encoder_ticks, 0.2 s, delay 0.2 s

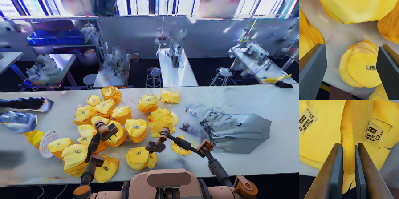R joints 156 -94 -149 -79 62 96 76, 374 46 170, 3 31 -95, -9 -95 -31, 8. L joints -130 -77 115 -124 -44 138 -89, 449 351 321, 16 -9 -98, 58 -80 17, 42. Camera -68 76 1349, 67 -3 -74, -4 -100 0
3822,973,349,1150,2755,3144,2917,8,564,1174,3354,639,1545,3615,1036,42

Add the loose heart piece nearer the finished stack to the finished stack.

3811,954,333,1191,2751,3075,2909,0,564,1174,3354,639,1545,3615,1036,42
